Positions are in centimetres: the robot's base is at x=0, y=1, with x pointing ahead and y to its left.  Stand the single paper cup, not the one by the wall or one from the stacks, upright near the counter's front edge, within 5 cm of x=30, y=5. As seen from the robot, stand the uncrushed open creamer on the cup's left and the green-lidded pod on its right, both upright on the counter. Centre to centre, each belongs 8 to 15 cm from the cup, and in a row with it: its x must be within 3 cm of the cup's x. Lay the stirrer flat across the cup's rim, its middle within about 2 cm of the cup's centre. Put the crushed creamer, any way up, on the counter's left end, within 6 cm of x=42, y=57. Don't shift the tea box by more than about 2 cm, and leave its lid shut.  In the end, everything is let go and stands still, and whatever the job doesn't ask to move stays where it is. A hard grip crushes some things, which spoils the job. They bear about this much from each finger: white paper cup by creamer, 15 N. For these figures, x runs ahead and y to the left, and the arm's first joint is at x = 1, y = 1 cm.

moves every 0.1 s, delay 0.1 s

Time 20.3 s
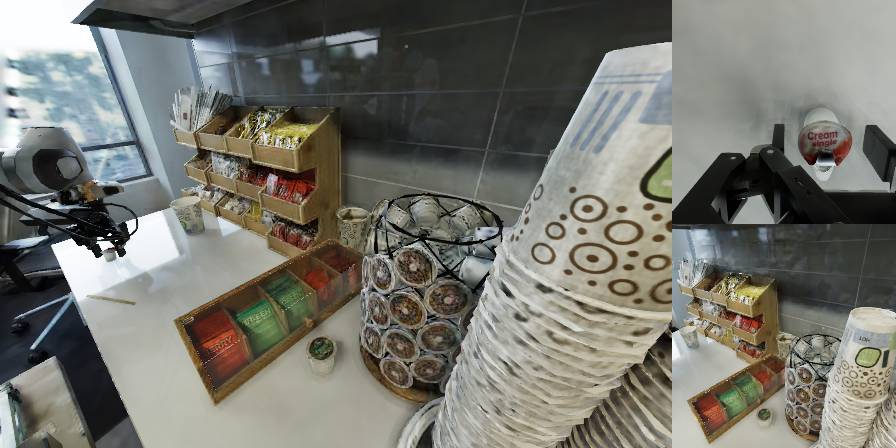C528 R333605399499600498400498493060e362471308

R503500497
R502498498
R501496498
R500496499
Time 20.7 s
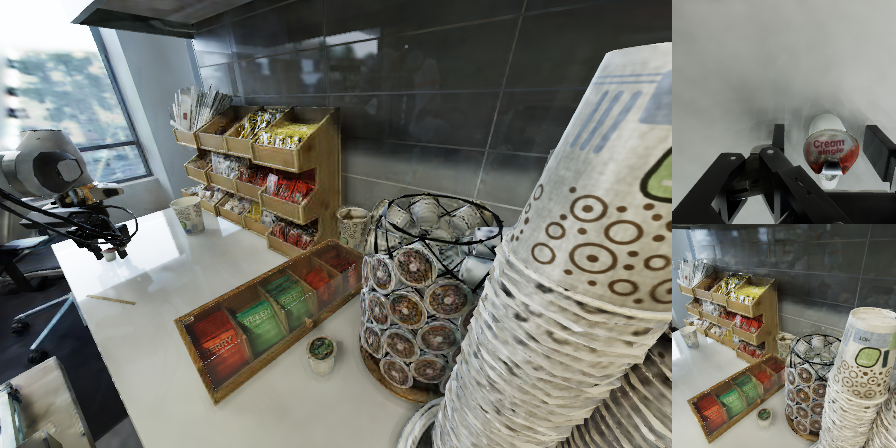C528 R334606399499600499400499493060e362471308

R500496499
R499498499
hold
hold
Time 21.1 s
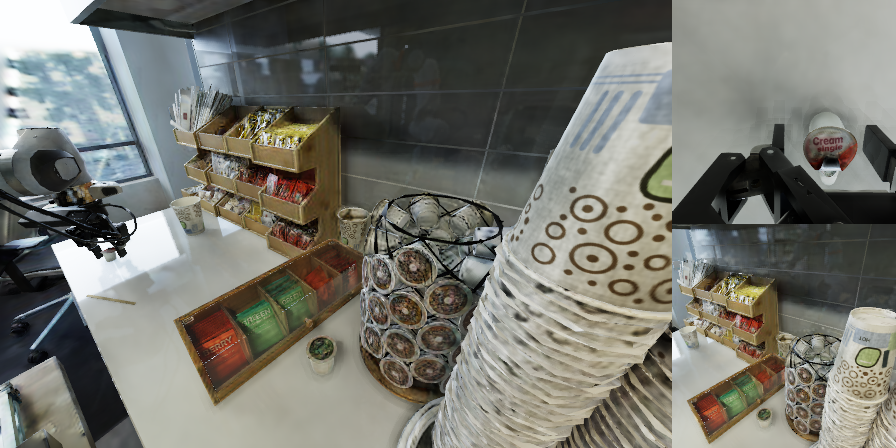C528 R334605399500600499400500493060e362471307

hold
hold
hold
R500500500500500500460
R500500500500500500460
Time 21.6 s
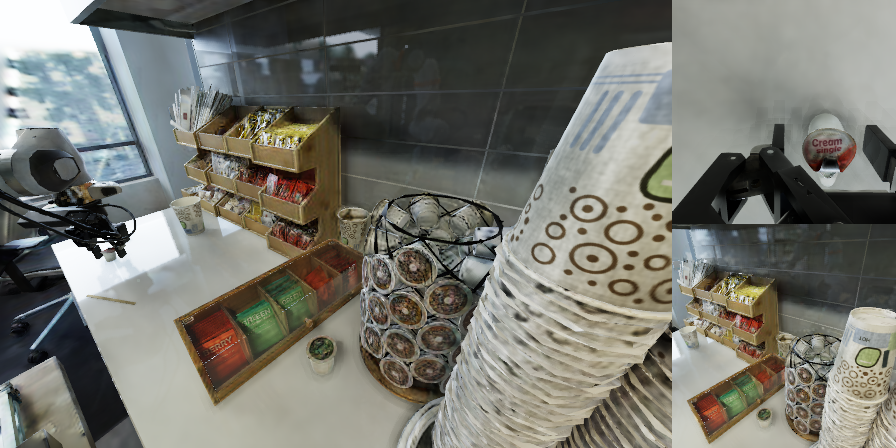C528 R334605399500600499400500493058e362471307

R500500500500500500460
R500500500500500500460
R500500500500500500460
R500500500500500500468
